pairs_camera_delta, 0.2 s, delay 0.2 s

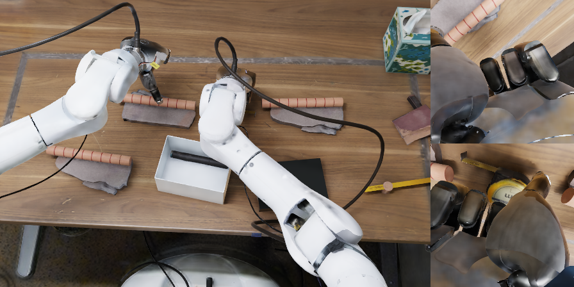R 24 -111 1265, -7 46 89, -46 78 -43, 85, tips -31 -120 242, -29 -220 241, -3 -143 149, 20 -139 146, 38 -145 136. L -135 -142 1170, 0 44 90, 4 -90 44, 95, tips -32 111 242, -35 223 241, -4 148 150, 15 150 144, 34 154 132. Camera 1114, 0 -44 -90

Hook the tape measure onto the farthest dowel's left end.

R: position x=+65 y=-22 z=-46 rotation rx=+1.5 ry=-4.9 rz=-4.8 grip=+3 thumb thumb_x=+0 thumb_y=-1 thumb_z=+0 index index_x=+0 index_y=+0 index_z=+0 | L: position x=+10 y=-1 z=+4 rotation rx=+0.1 ry=-0.8 rz=-0.4
